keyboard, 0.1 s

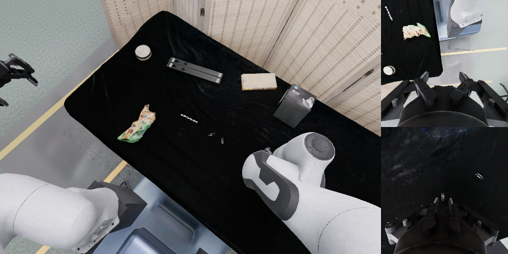R 292 775 127, 0 100 1, 40 1 -92, 30. L -485 507 298, 0 100 -1, -70 0 -71, 85. Camera 821, 0 93 36, 100 0 0

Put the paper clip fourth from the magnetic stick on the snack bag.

R> d1
